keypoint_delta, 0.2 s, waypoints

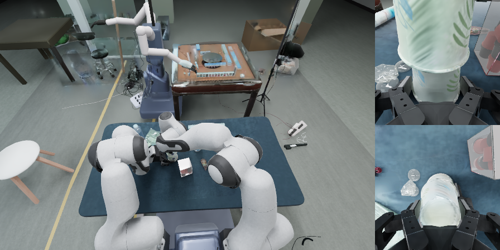R -128 982 590, 0 100 0, 7 0 -100, 60. L -134 1102 586, 85 47 24, 28 0 -96, 74. Camera 1117, -1 78 63, 100 2 0

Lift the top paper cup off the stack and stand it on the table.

R501491499499501504500500495 L500500500
